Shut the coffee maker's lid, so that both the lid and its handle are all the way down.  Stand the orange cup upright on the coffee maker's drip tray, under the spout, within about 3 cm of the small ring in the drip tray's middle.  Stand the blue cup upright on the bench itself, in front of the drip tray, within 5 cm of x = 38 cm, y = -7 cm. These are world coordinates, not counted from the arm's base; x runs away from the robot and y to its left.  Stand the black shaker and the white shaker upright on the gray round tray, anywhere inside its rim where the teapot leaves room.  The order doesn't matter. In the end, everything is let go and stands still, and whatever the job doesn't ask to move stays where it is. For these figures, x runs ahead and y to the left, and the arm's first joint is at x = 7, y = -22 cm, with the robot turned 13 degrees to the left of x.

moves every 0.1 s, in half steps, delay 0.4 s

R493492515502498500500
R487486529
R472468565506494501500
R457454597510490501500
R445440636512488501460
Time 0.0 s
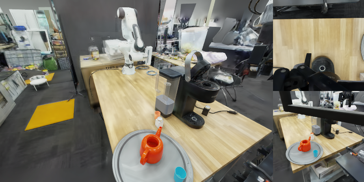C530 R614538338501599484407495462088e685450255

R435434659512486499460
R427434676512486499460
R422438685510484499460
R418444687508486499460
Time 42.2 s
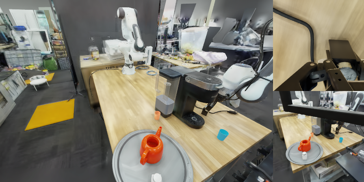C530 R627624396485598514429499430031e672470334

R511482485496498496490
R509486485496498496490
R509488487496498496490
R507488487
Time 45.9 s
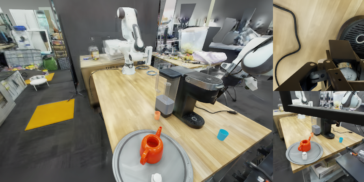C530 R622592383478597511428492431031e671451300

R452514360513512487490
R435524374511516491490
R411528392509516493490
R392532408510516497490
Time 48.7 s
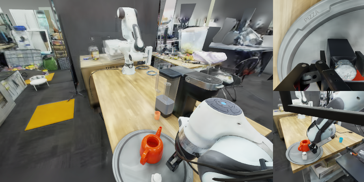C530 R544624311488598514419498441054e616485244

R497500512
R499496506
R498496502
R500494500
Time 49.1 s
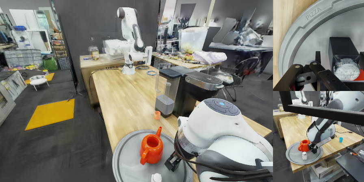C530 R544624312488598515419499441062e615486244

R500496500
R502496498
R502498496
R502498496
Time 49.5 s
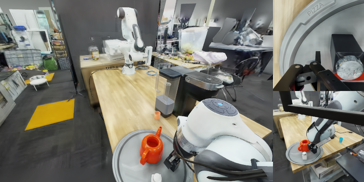C530 R544625314488598516419500441062e615487244

R504498496
R504498498
R504500500
R506500501
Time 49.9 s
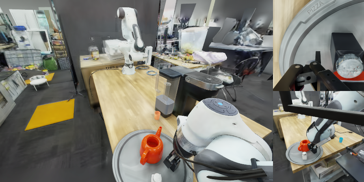C530 R543624314488598516419500441062e615487244

R506500501
R504500502
hold
hold
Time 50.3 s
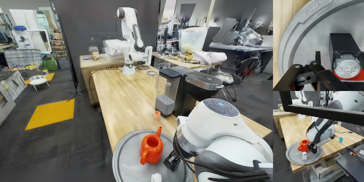C530 R543624313488598516419500441062e615487243

hold
R500482498500500500515
R500464498500500500515
R502424498500498500512
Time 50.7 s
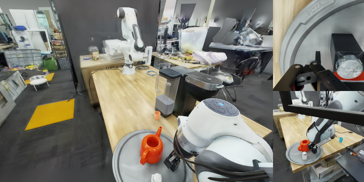C530 R544624314488598516419500442062e615487243

R503392494
R509370485494500499500
R512364479490500497500
R518390476488500497500
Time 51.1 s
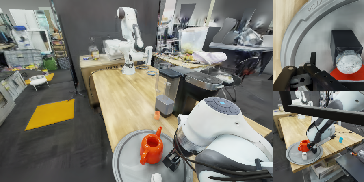C530 R543622315488597518419501442076e616486242

R520418478487500495500
R522458480487500495500
R519484484489500495500
R517498486491500495500
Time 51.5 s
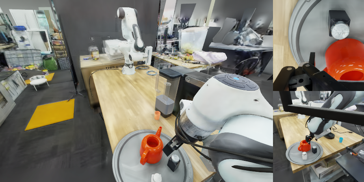C530 R541601316486597521419501441077e625478239

R513502489493500495500
R511500489493498495500
R509500489493498495500
R507498491494498497500
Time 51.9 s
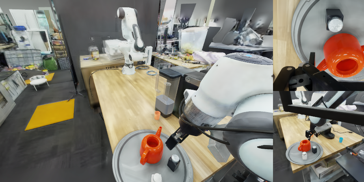C530 R542595315485597519419499442077e630473240

R503498494
R502498496
hold
hold
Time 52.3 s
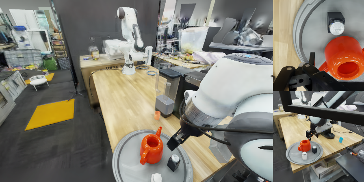C530 R543596314487598518419500441077e630472240

hold
R500502504
R498502504
hold
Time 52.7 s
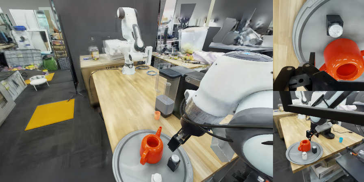C530 R544595313487598516419499441077e631471241

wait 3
Re500488520
Re505472546
R496500498e507458572
R492496497e515448589
R493492493496502504500e520444601
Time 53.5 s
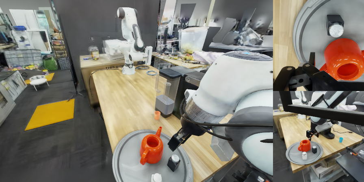C530 R544595314488598516419499441077e631470242

R499492492496502504500e524446604
R503494492e526452604
R507498491e526460600
R508504495e522470596
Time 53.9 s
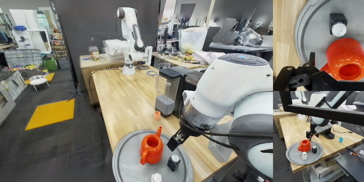C530 R543596315489598518420502441077e630467250

R508508499e517480595
R506510503
R505510508
R503510506
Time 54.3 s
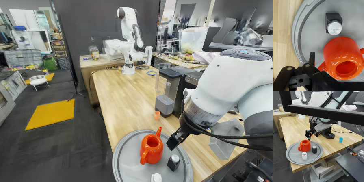C530 R543594314487598516419499441077e634460265

R498512500
R496510500
R496508504
R497506510
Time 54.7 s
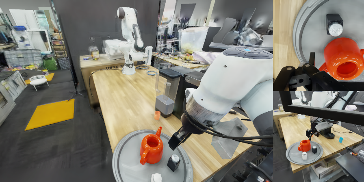C530 R544594314487598515419498442077e637457275

R497506510
R495504509
R494502505
R494500501
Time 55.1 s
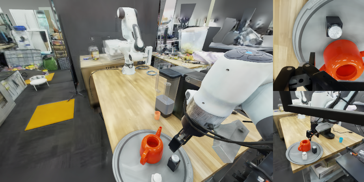C530 R544595313488598516419499441077e637457275

R494498501
R496498500
hold
hold
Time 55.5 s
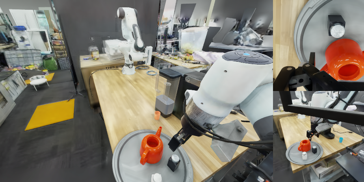C530 R544595314488598516419500441077e636457276

hold
hold
R499502510502508502500
R498504522504516502500
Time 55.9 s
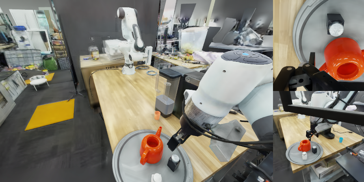C530 R543595314488598517419500441077e636458275

R491510549511530505500
R485512572515544509500
R477518595523558510500
R473522611529568509500
R468526622533574507500
R464528628537578504500
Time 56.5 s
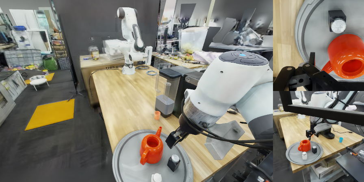C530 R543596317488597519414500449077e634459275

R465528630538580500500e390620426
R465526632538582496500e389636439
R463526630537582492500
R461528630535584491500
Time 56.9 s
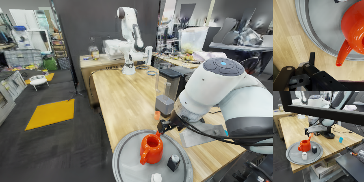C530 R541599333493594533402499482077e626465270

R461530630535582489500
R461534632533582487500
R464534622527574485500
R465536610523564486500
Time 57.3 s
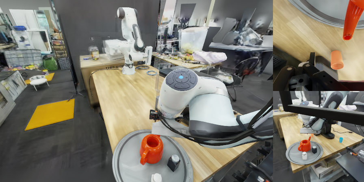C530 R539602352512587548403501523077e612481265

R456530583515546490500
R439520552510528497500
R425502513504512504500
R441492488500506504500
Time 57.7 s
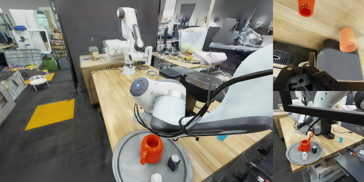C530 R540607371541576550421502561077e599504272

R462490482496504504500
R477490486494504505500
R487490491494504503500
R491490493494504503500
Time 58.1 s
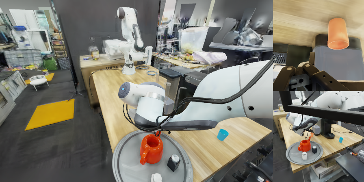C530 R537612382552570549432500573077e596522286

R492490497494502503500
R494492499
R498496498
hold
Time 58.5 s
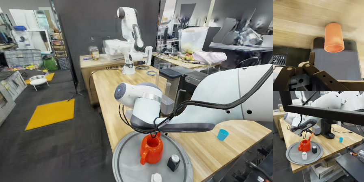C530 R534612380552570548432500574077e596525288

hold
hold
hold
hold
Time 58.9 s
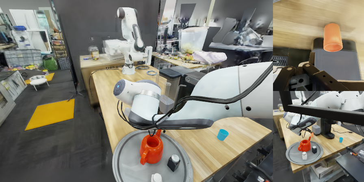C530 R533611380552572546434500575077e596525289

hold
hold
hold
hold
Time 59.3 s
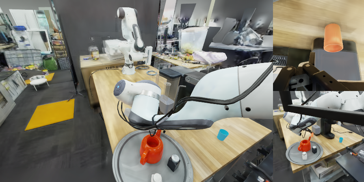C530 R533611380552572546433501574077e596525289

hold
hold
hold
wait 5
R505516506
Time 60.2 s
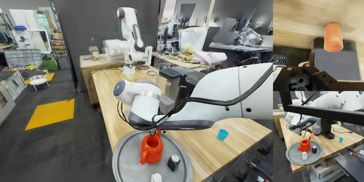C530 R533611380552572546433501574077e596525289

R511532509
R522554518
R526572524
R529574527
R527568528
R520554524
R514542521
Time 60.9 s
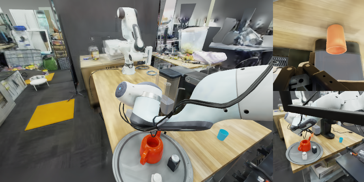C530 R536614381553572546433501575077e596526288

R505530514
R499522510
R494518505
R492516503
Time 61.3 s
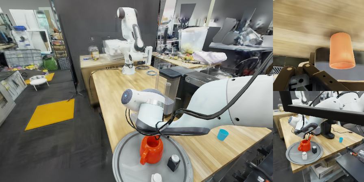C530 R542623385553570547433501574077e596529288

R492514503498500504460
R492514503498500504460
R492514503498500504460
R492514503498500504460
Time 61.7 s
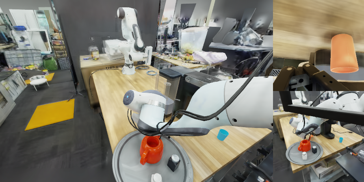C530 R543624386553570547433501574077e596529289

R494508503500500504460
R494504501500500502460
R494500501500500502464
R496500498500500502464
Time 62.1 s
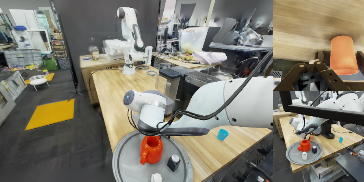C530 R543625386553571546433501574049e596529289

R496500498500500502464
R498500498
hold
hold
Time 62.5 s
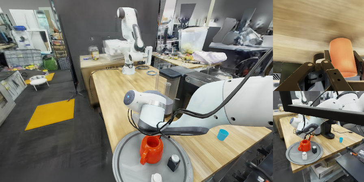C530 R542626387552572546433501574036e596529289

hold
R500494498
R500488498
R502472498
R504458500
R506448499
R510444501
R516454500
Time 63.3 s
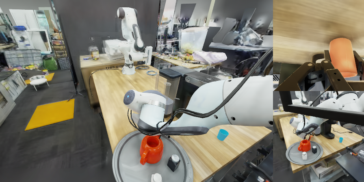C530 R541626387551572547433500574036e596529289

R520464500501500492490
R522474498501500490490
R522478498501498490490
R522480498501498490490
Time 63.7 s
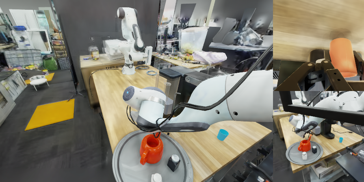C530 R539622387549574546433498574036e596527289

R522480498501498490490
R520480496501500492490
R516480496501500492490
R510484499
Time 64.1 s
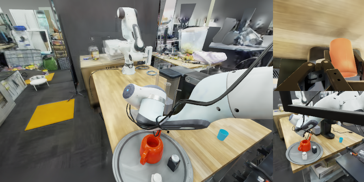C530 R539621387549574546433498575036e596526289

R506490501
R502498502
hold
hold
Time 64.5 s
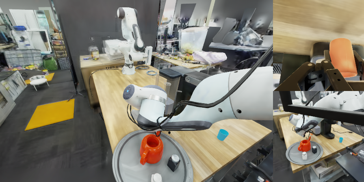C530 R541619386552572547433500574036e596525288

hold
R498502500
R498502500
R498502500
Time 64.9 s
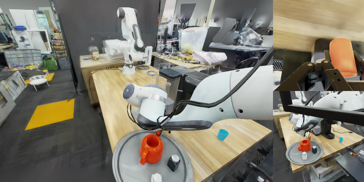C530 R542618386552571547433501574036e596524287

R498502500
R498502500
R498502500
R498502500
R498502500
R498502500
R498502502
R498502502
R491490493
R484478483500498502490
R494462458500492502490
R506446437500486500490
R542446419498476500490
R551460431496476502490
R588470419494470503490
R623480420494464503490
R650486415494458503490
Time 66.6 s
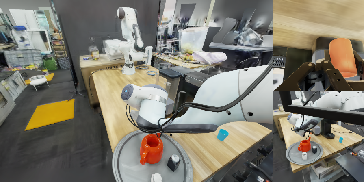C530 R540614382550571550430500571036e596520281

R671492419492454501490
R679496424490454501490
R679502442490454501490
R675504459490454503490
